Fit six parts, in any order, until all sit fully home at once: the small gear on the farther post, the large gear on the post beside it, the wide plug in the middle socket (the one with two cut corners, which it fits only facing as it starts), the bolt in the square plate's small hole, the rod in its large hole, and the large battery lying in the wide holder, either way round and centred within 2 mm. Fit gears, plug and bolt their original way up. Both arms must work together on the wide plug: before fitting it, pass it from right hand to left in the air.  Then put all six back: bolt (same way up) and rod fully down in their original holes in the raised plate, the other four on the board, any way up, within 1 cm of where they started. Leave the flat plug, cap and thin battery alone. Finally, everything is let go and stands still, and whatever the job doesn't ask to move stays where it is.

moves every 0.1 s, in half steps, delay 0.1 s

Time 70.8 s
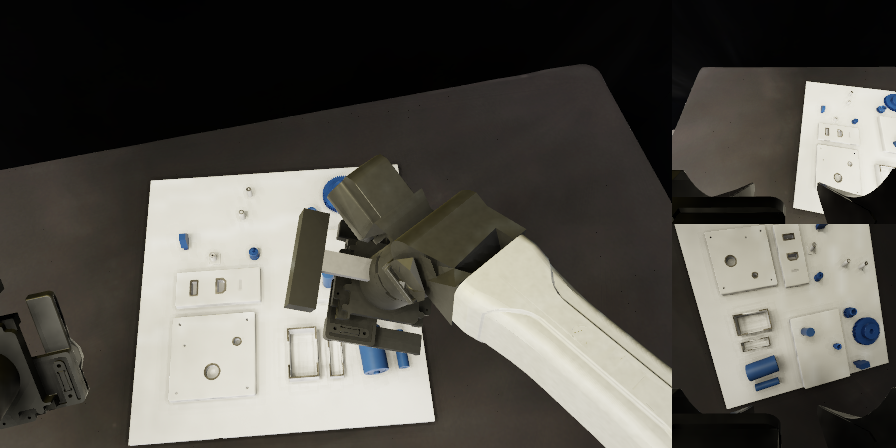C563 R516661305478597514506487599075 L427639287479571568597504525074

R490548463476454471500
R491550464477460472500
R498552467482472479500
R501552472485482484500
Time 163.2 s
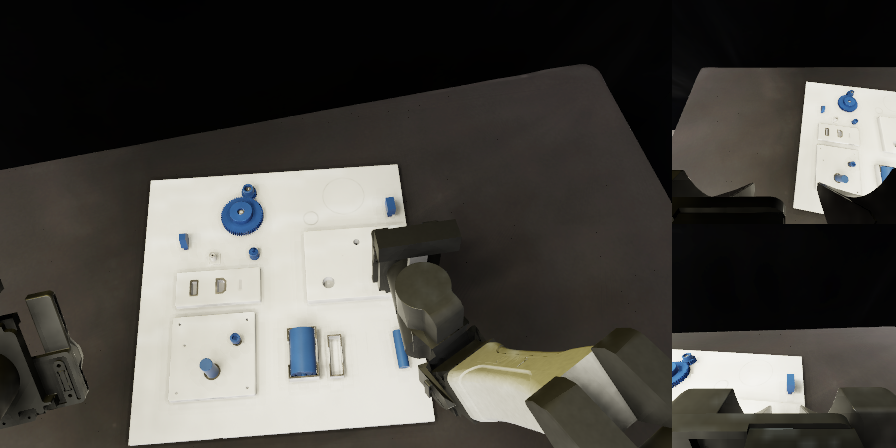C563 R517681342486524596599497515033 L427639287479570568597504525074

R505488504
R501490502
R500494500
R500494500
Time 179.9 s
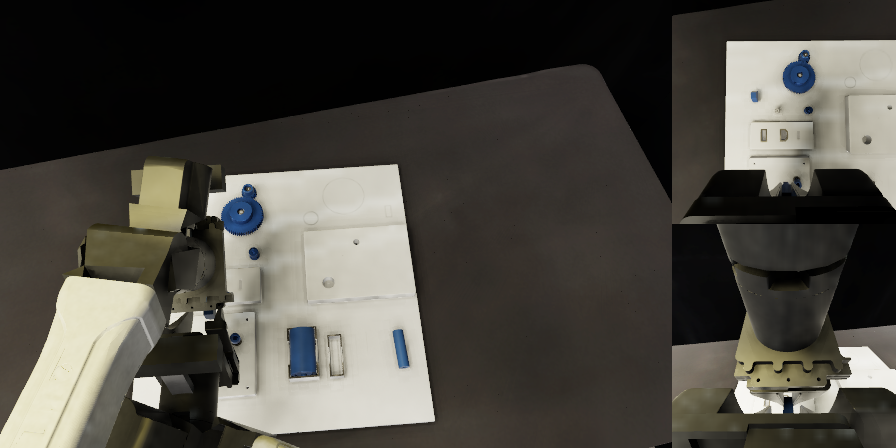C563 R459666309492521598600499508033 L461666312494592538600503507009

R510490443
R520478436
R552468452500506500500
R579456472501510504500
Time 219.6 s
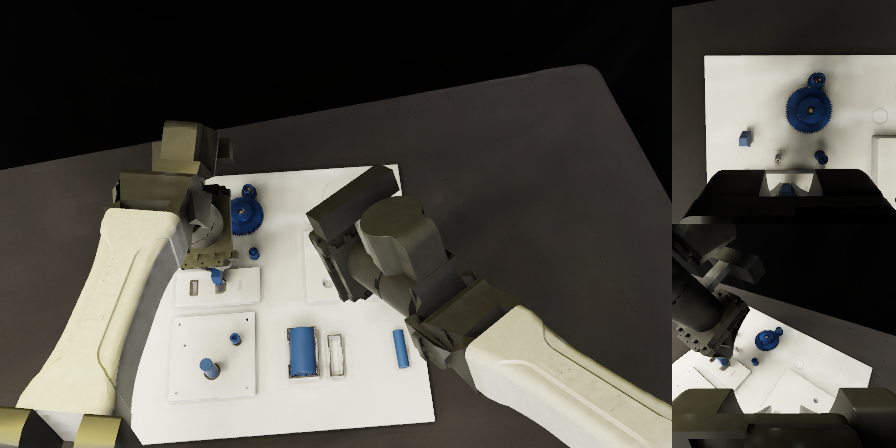C563 R498665326448556564577499564033 L458679330495595532600503507009

L500454483
L499472476490500500491
L499482476490500500491
L498492477490500500491
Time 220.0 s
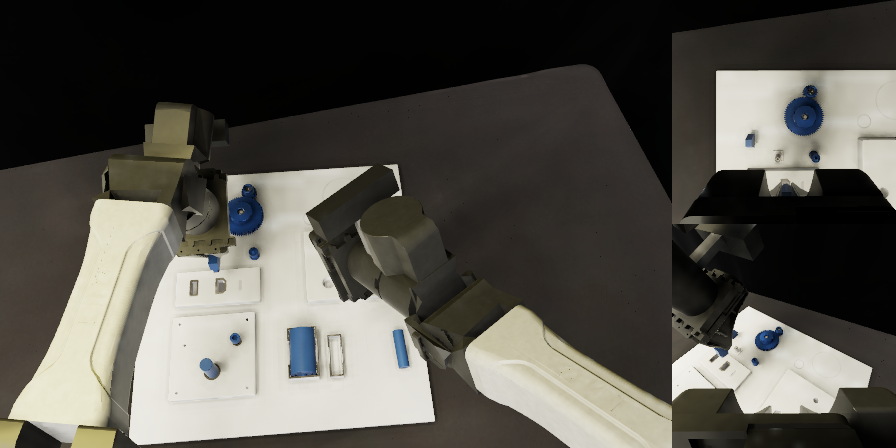C563 R498665326448556565577499564033 L459673331495594534600502507009

L499498476488500501491
L499496478491500502491
L499496481491500502491
L499496486493500500491
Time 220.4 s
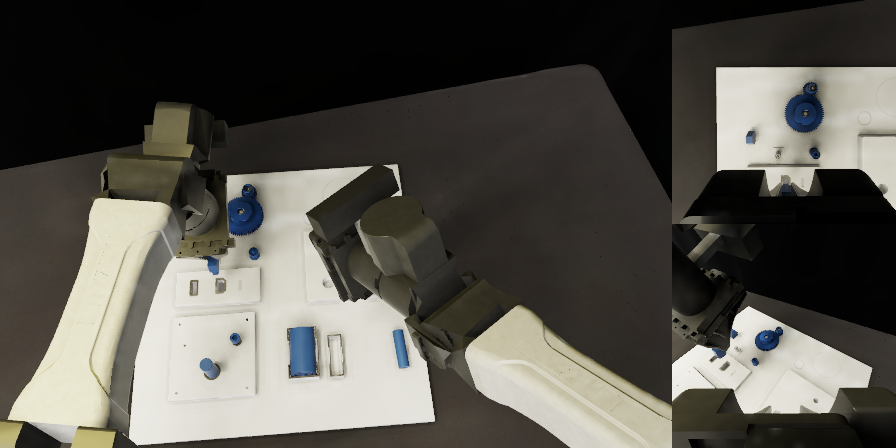C563 R498665326448556565577499564033 L458673330495594532600503507009

L500496490
L500498493
L499502496
hold
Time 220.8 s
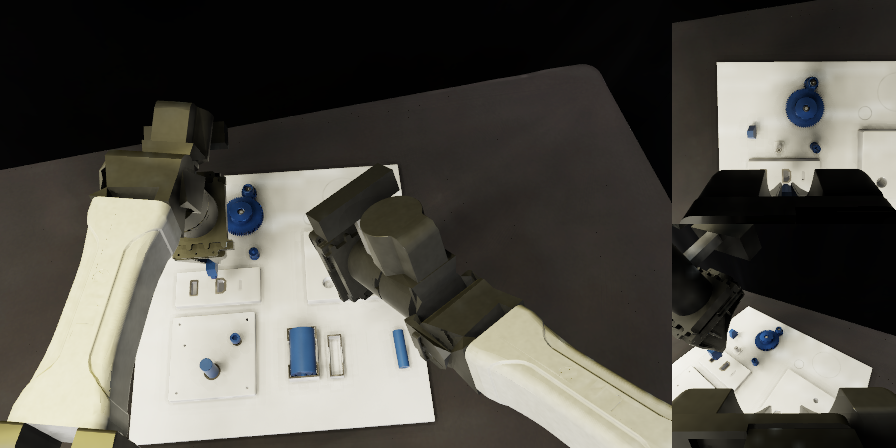C563 R498665326448556564577499564033 L458672328495595530600503507009

hold
L503504500504500505491
L503506500506500508491
L504508499508502511491
L502500503515502514491
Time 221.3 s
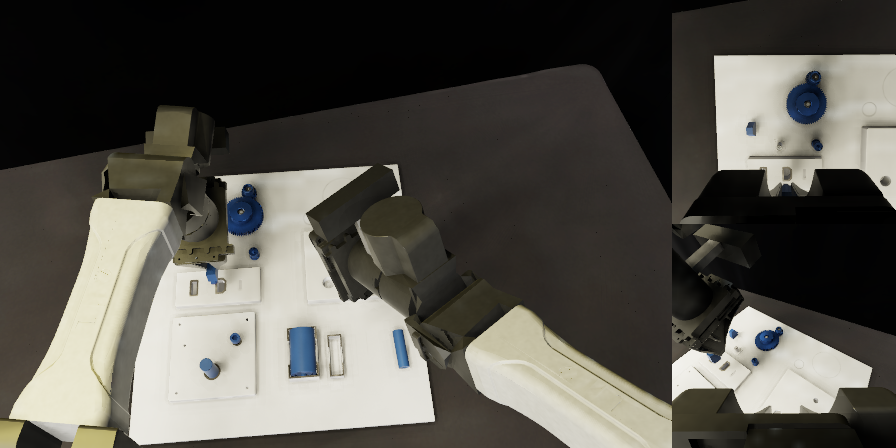C563 R498665326448556564577499564033 L458676326494597526600504507009

L504484515525502517491
L505466524530502517491
L502454533534500515491
L498460534530500510491
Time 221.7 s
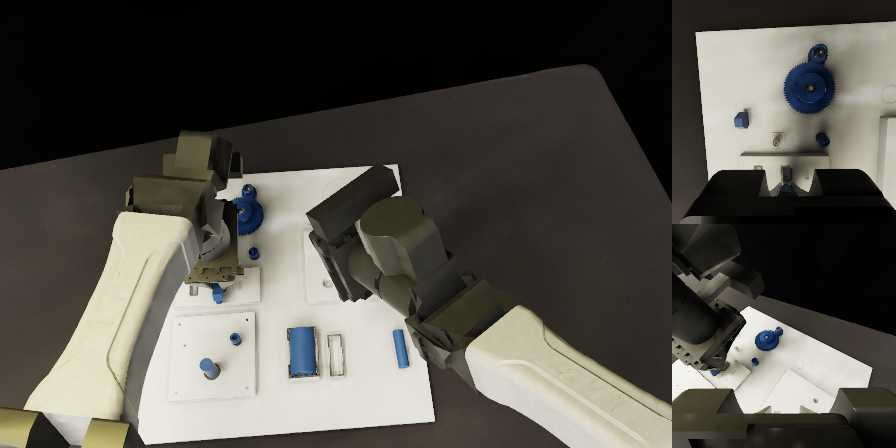C563 R498665326448556564577499564033 L460681323490596526599509505009

L494470529526498508491
L493476525523498508491
L493472525522498506491
L493478525520498507491
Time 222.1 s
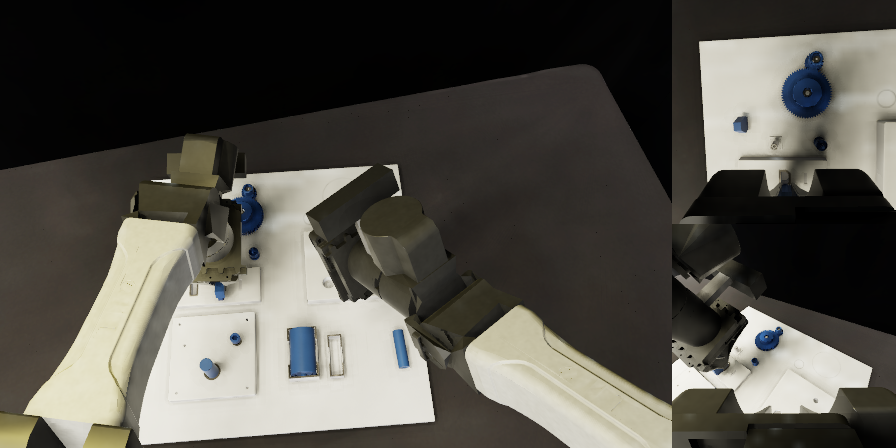C563 R498665326448556564577499564033 L460681324489595529599510505009

L495484524519498506491
L494486522519498506491
L495486521518498507491
L495484521516498505491
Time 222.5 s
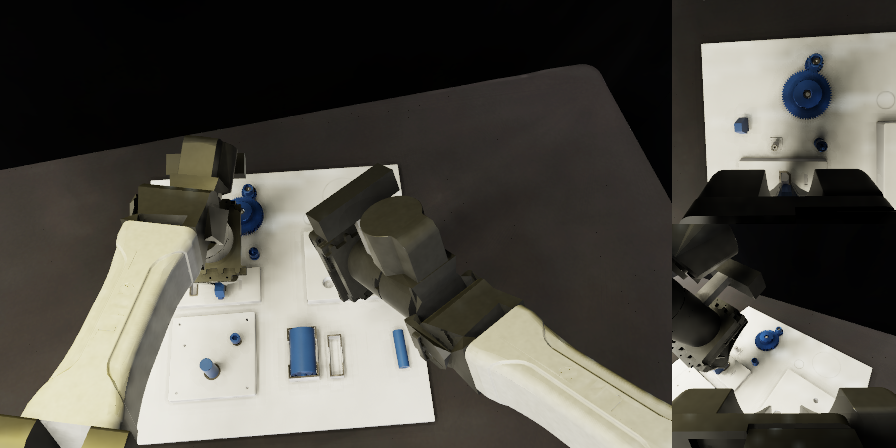C563 R498665326448556564577499564033 L460681324489595530599510505009

L494484522515498506491
L495484521515498506491
L495484521516498505491
L496486518514500505491
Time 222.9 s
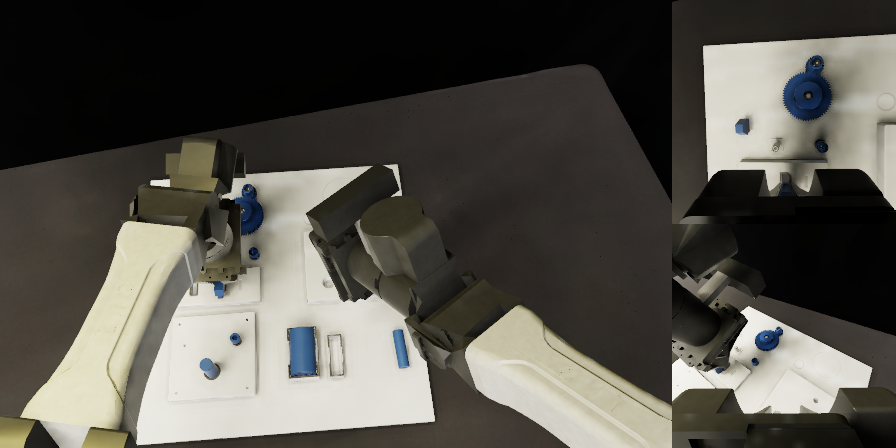C563 R498665326448556565577499564033 L459681325488594531599510506009

L498484514511500504491
L501484512508500501491
L500486507506500501491
L501486502
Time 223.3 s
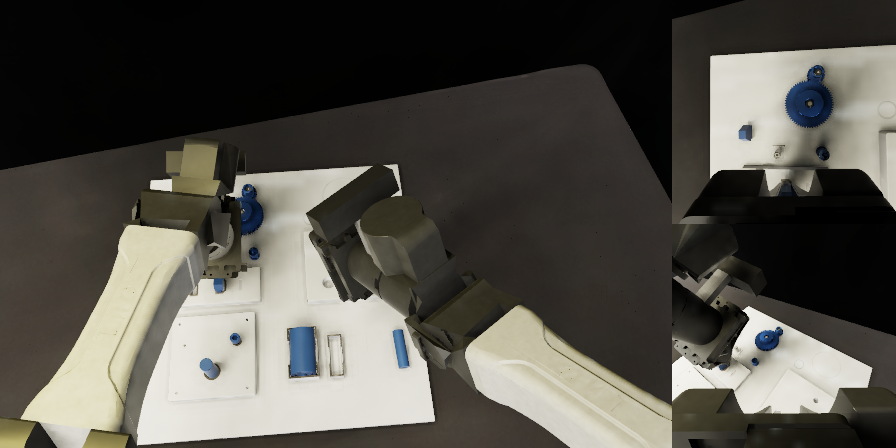C563 R498665326448556565577499564033 L459681327486592536599512507009

L502488499
L502488499
L500492497
L500496497
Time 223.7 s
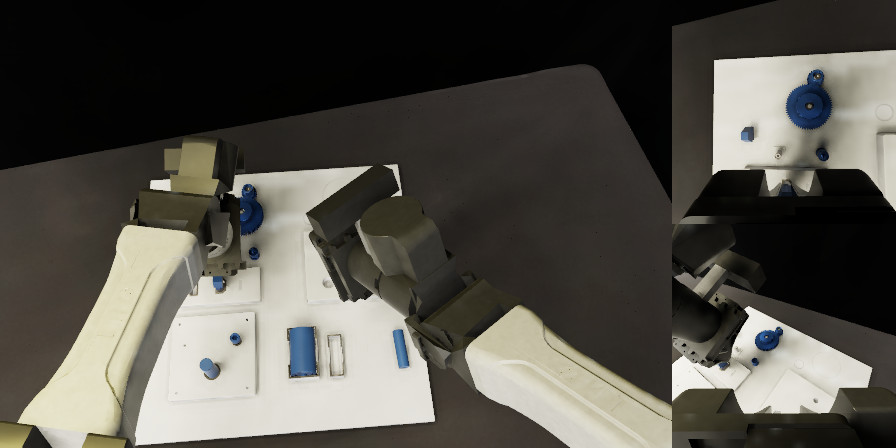C563 R498665326448556565577499564033 L459680328486592537599512507009

hold
L502502496
L502502496
L502502496
L500502497
L502502496
L502502496
L500502497
L500502497
L500502497
L500502497
L503502498
L503504498
L504506499
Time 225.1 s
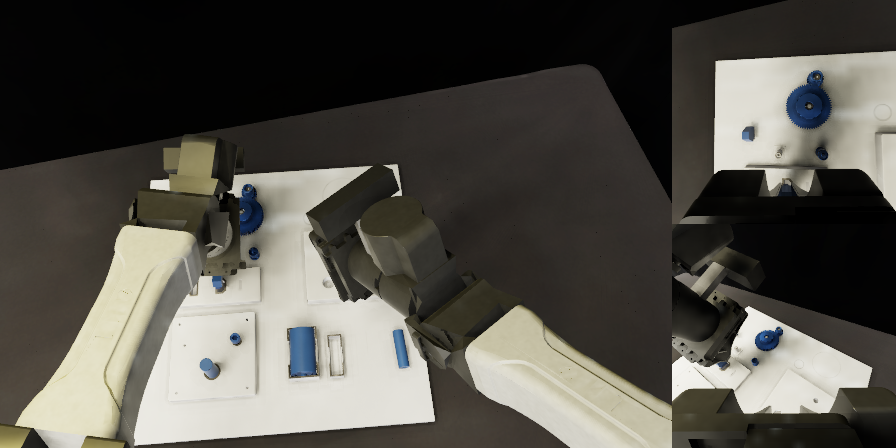C563 R498665326448556565577499564033 L459680327486592537599512507009

L503508500
L503510500
L503512500
L503514500
L503516500
L503516500
L503516500
L503516500
L503516500
L502514503
L502510506
L503508508
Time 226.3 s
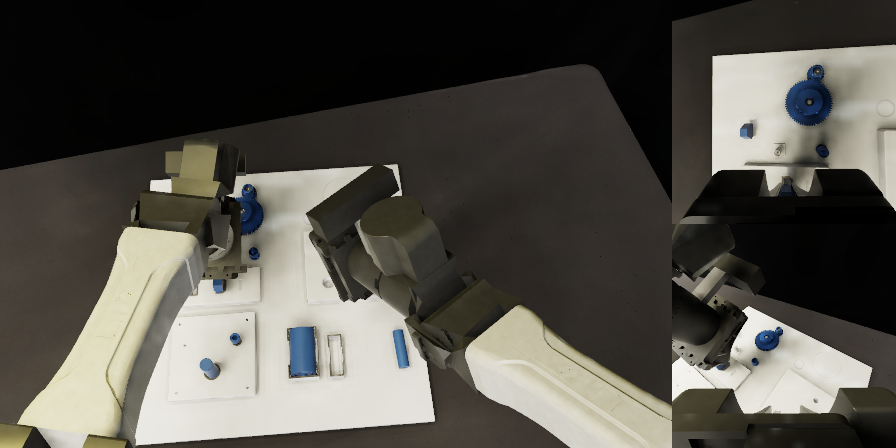C563 R498665326448556565577499564033 L459681326486592536599513507009

L503508508
L502508506
L501506504
L501506502
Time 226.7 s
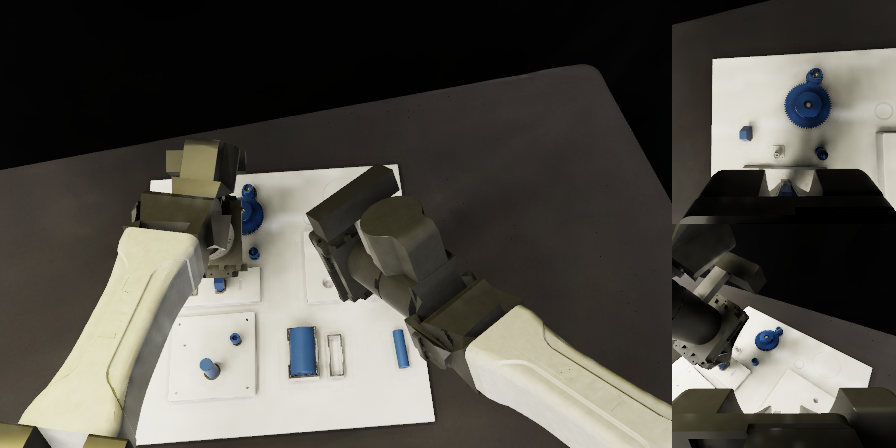C563 R498665326448556565577499564033 L459681327486592537599512507009

L500506500
L500506500
L500506500
L500506500
L500506500
L500506500
L500504500
hold
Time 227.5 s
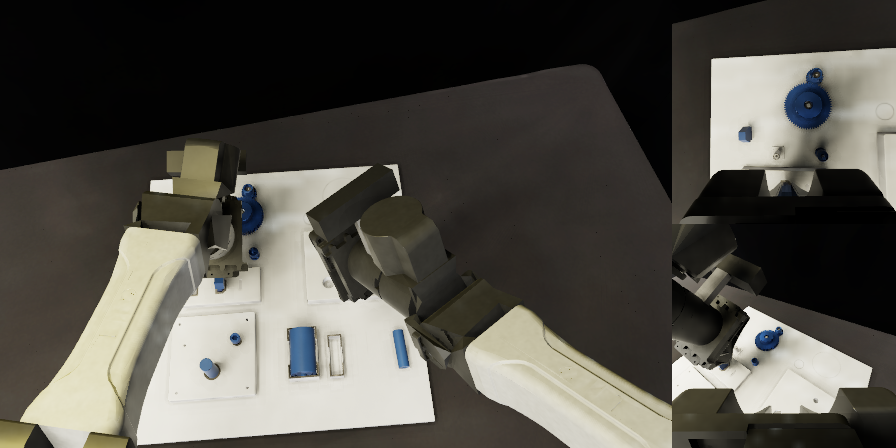C563 R498665326448556564577499564033 L459681327486592536599512507009

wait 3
L501500502
L500502503
L500504503
L500506503
L500506503506500495491
L498506501511500492491
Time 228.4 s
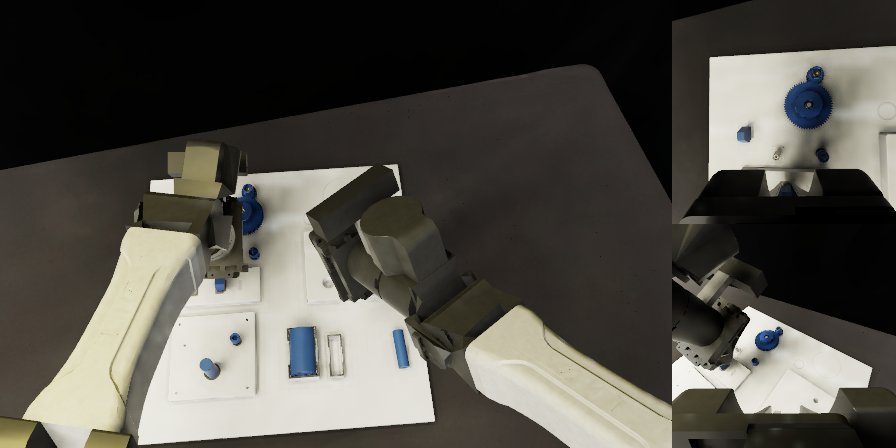C563 R498665326448556564577499564033 L459682327486592536599512507009

L498506497516500488491
L503494498521502485491
L505496496518502484491
L505498496515502484491
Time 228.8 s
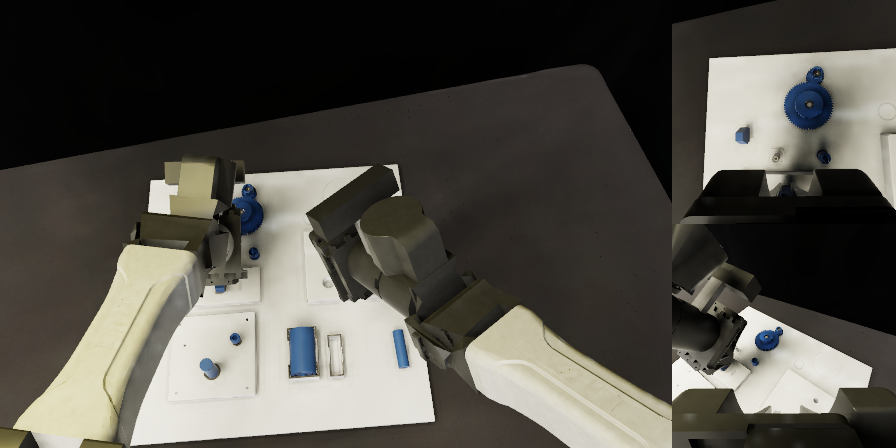C563 R498665326448556564577499564033 L459684327488590543599510507009

L505500496510502487491
L505502496506502491491
L505504496504502492491
L505504496502502493491
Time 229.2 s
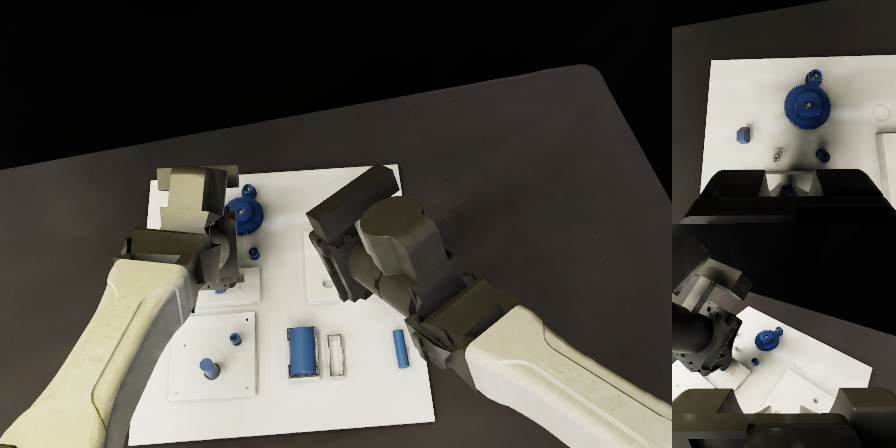C563 R498665326448556564577499564033 L459684327491588547600506507009

L505504496502502493491
L505504496502502493491
L505504496502502493491
L505504496502502493491
L505504496502502493491
L505504496502502493491
L505498496502502493491
L505494496502502493491
L505496496502502493524
L505496496502502493524
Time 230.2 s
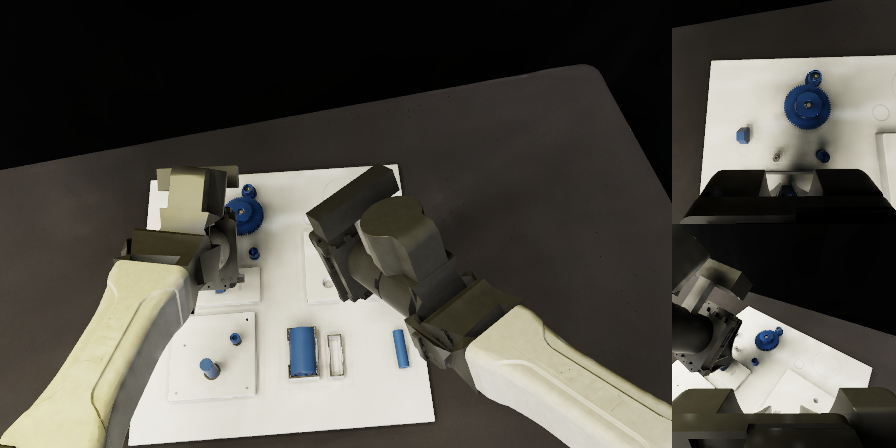C563 R498665326448556564577499564033 L459684327491588547600506507010

L505496496502502493522
L499494496
L498492497
L496492495
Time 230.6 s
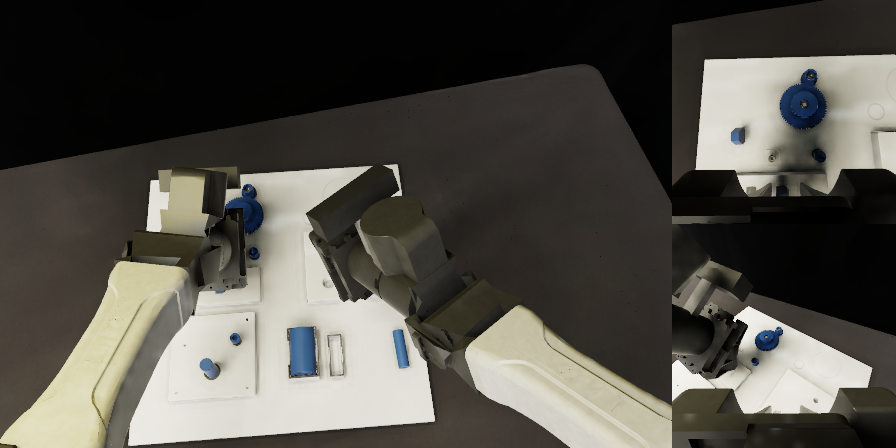C563 R498665326448556564577499564033 L460684327494588547600504506033

L495492496
L495490496
L496478495
L496464495
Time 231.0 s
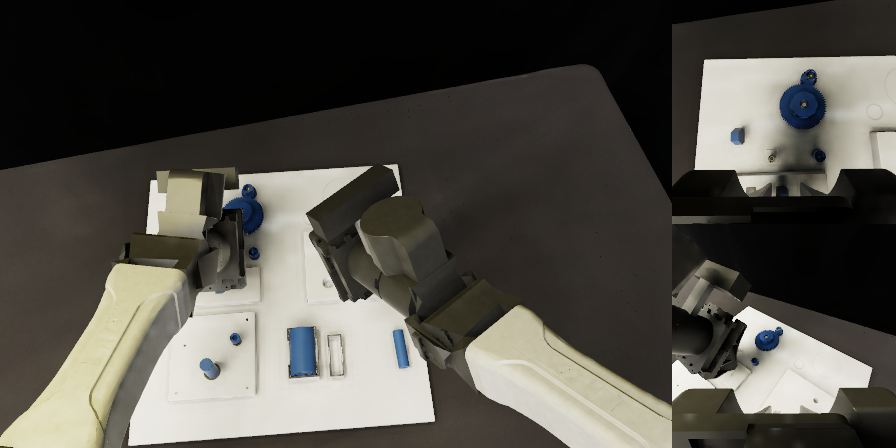C563 R498665326448556564577499564033 L460684327495587548600503506033

L496446495
L496428495
R486502515 L490416493
R473504527 L483408487
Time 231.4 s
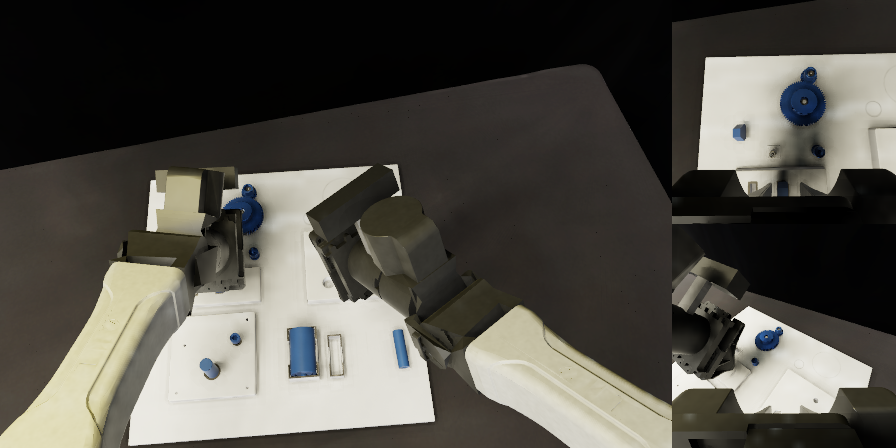C563 R498665326448556564577499564033 L460682326494588547600503506033

R452506550 L475414473506496501500
R439508562 L468422464507494502500
R446506552 L474442465505496504500
R447506546 L466452451504494505500
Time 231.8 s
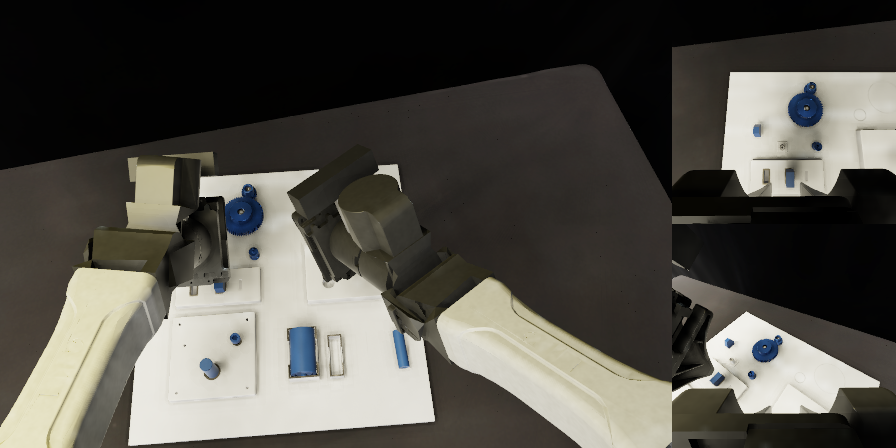C563 R491667335448555565577499564033 L456669324494585552600502509033

R446508545 L458456444505494506500
R451508538 L460462450505494506500
R458514531 L457448455510494507540
R466518525 L453440457515494506540
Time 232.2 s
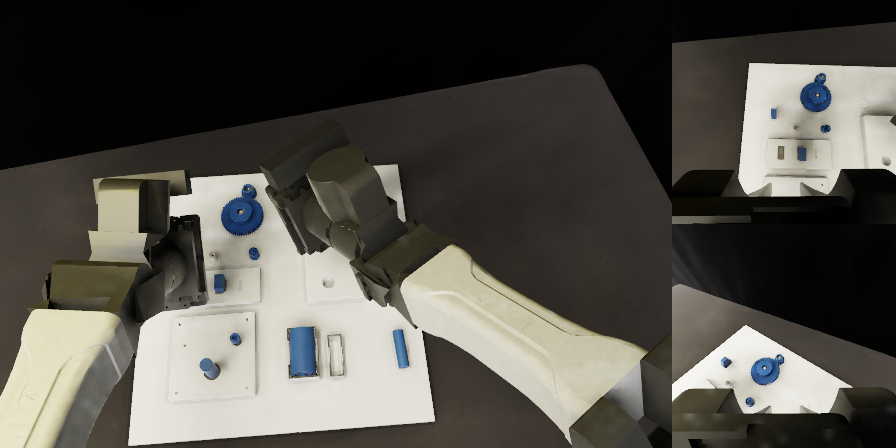C563 R484666341446554565577499564033 L452666316492585552599502512039

R464518529 L449438448515494506528
R467520527 L445434449518492507507
R471520524495502496500 L446432453518492507500
R473520520495502496500 L450436452516494508500
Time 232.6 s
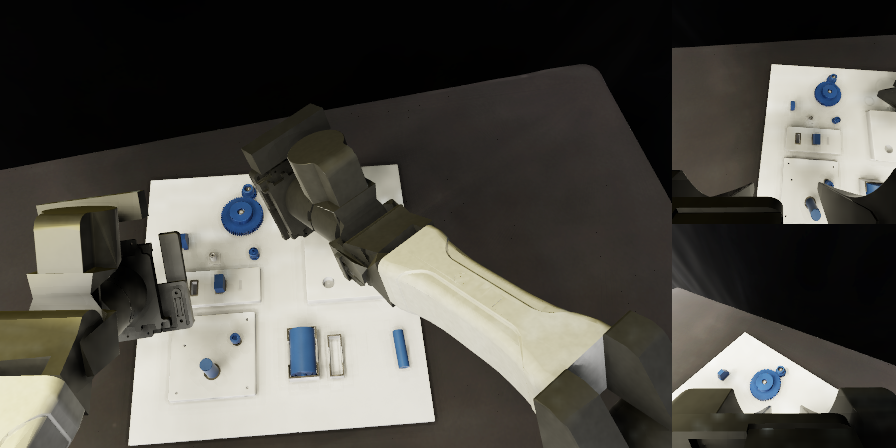C563 R478666347446553565576499565033 L443656305488581558598503517074

R474522519495502496500 L449440451516494508500
R473522517495502496500 L450446445513496508500
R474522515495502496500 L450448442512496506500
R474522515495502496500 L453448443511496504500
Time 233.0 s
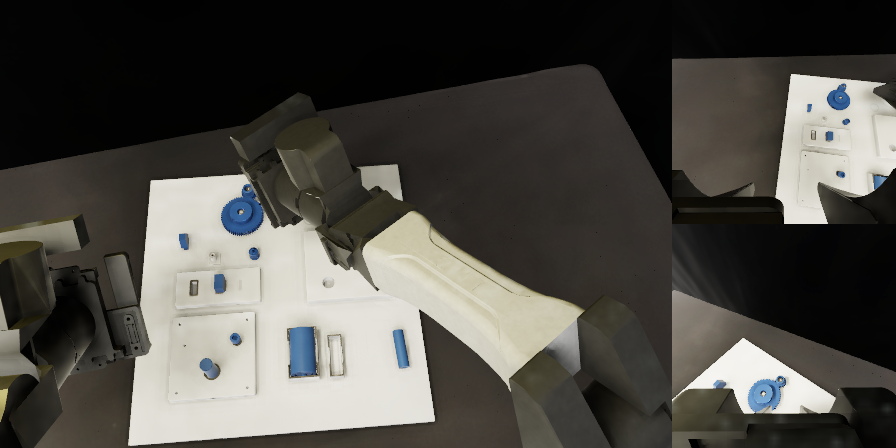C563 R475667351446553565576499565033 L434647297482575564597503523074

R474522515495502496500 L456450438509496506500
R475522516496502495500 L458454434506496505500
R473524517495502494500 L476476448
R471526521495502494500 L492496466493502500500
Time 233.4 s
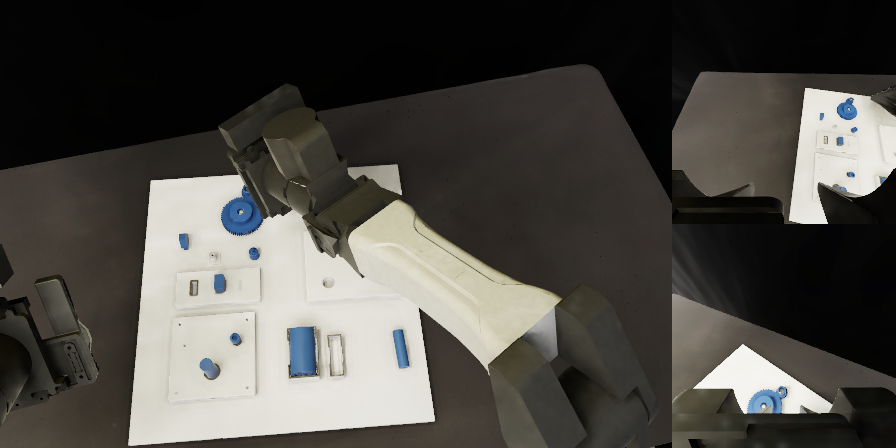C563 R472667354445553565576499565033 L427638291478567570596503527074

R469528523494502495500 L506512481487506500500
R471532519494502495500 L507520482486504498500
R475538516494502495500 L505518484487504500500
R475540513494502495500 L505516486489502498500
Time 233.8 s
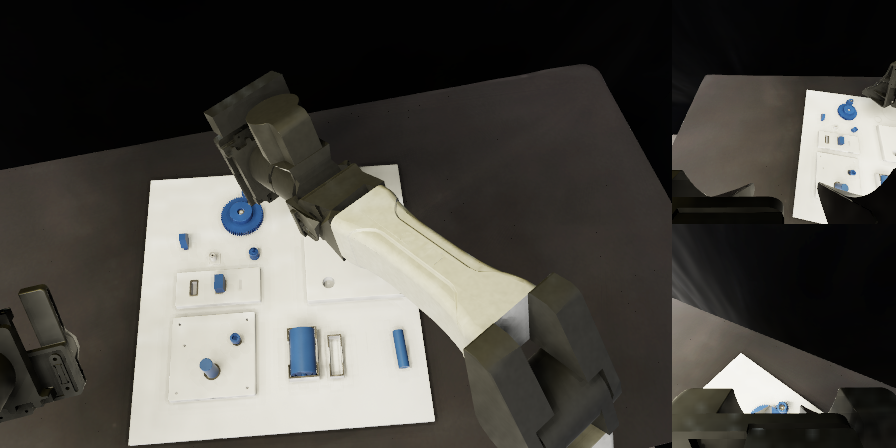C563 R467668359445552565576499565033 L426637289478567571596504526074

R477548512494502495500 L502514489490502500500
R477554509494502495500 L502510493493500500500
R485562504494502495500 L500506497
R490564497495502494500
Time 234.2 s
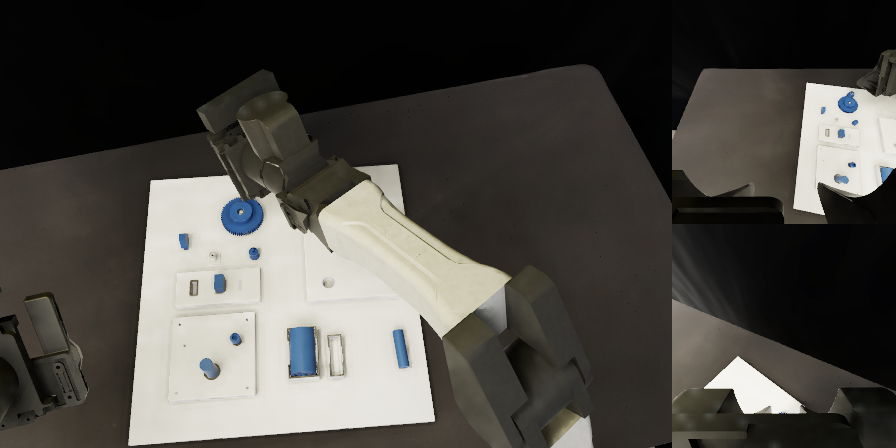C563 R465671362445553565576499565033 L427638287479570568597504525074

R492558496496502495500 L498500504
R492548496 L498498504
R493550498 L498496504
R495556496 L498494504
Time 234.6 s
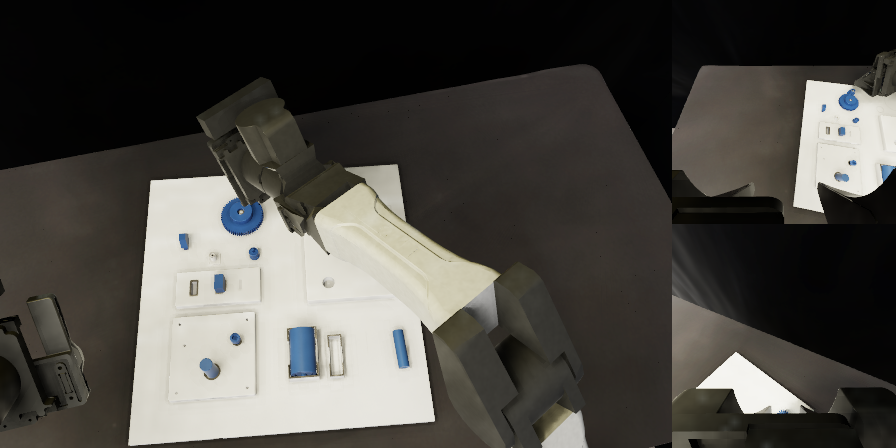C563 R464675362446554564576499565033 L427639287479571567597504525074

R495560496 L498494504
R495558496 L497494502
R495554496 L497494502
R495552496 L497494502
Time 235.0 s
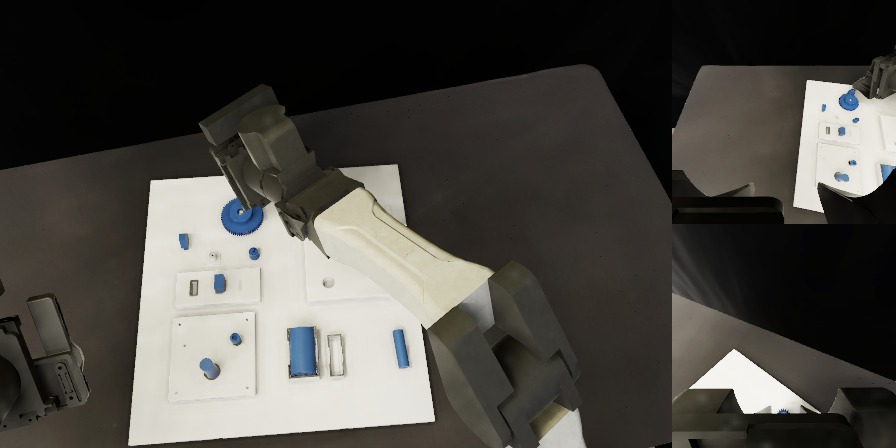C563 R464678362446554564576499565033 L427639287479571567597504525074

R495546496 L498494504
R495544496 L498494504
R495540496 L497494502
R495538496 L497494502
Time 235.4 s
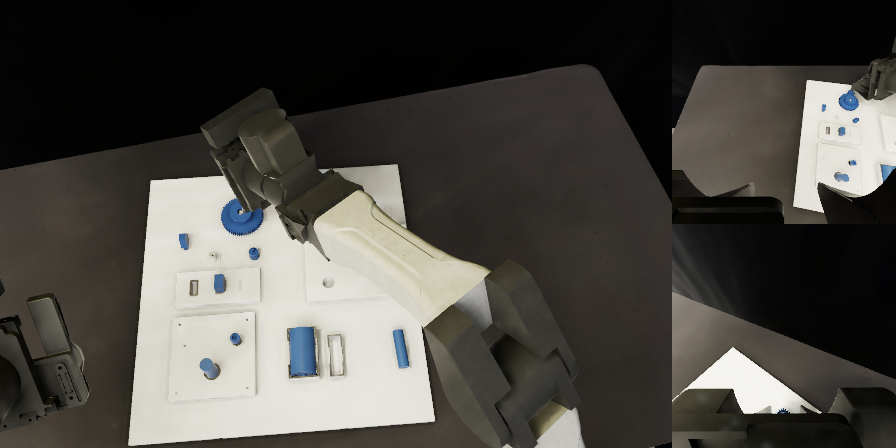C563 R464679362446554564576499565033 L427639287479571567597504525074

R495538496 L497494502
R496540495 L497496502
R498536494 L497496502
R498524494
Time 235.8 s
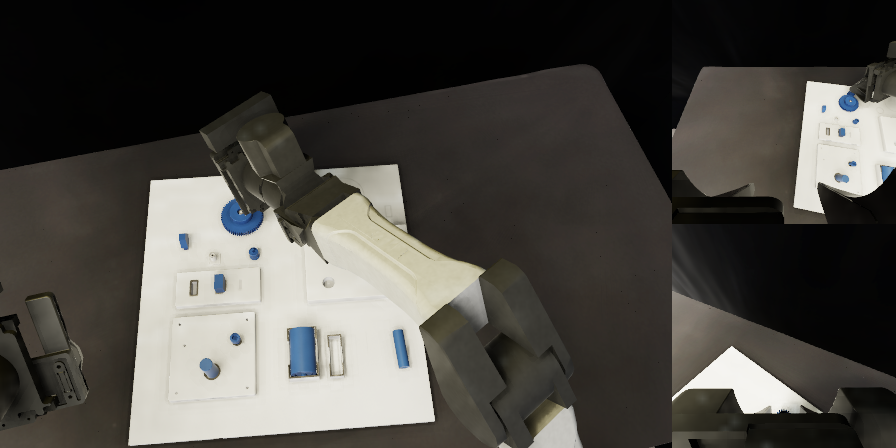C563 R464682362446555564576499565033 L427639287479571568597504526074

R499506498
R498492504
R500492503
R500492503
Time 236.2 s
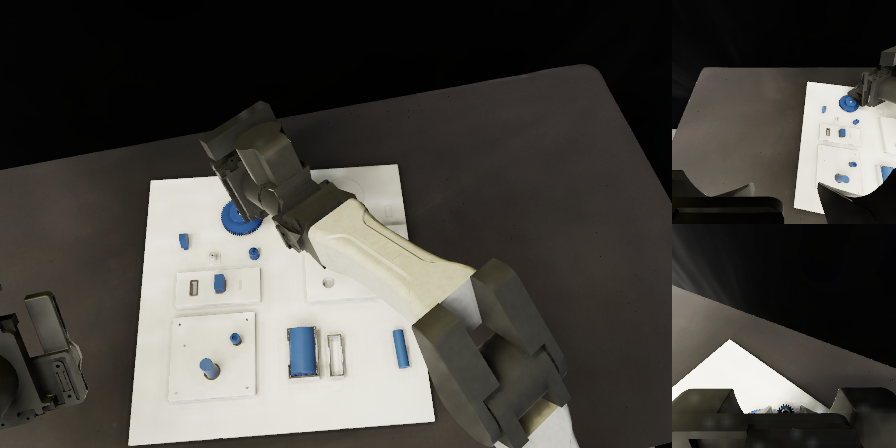C563 R464685361447556564577499564033 L427639287479570568597505526074

R500494503
R498494501
R500494503
R500494503
R498494501
R498494501
R498494501
R498494501
R501494502
R498494501
R498494501
R498494501
R501494502
R498496501500500500467
R498498501500500500467
R498498501500500500482
R500498500500500500488
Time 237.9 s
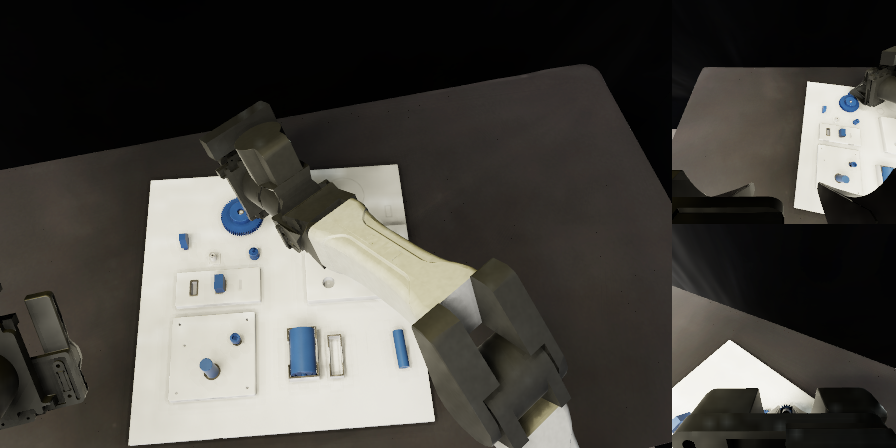C563 R464685361447556564577499564013 L427639287479570568597505526074

R500498500500500500488
R501498502500500500488
R498494504
R496490505
R495482506
R495478506
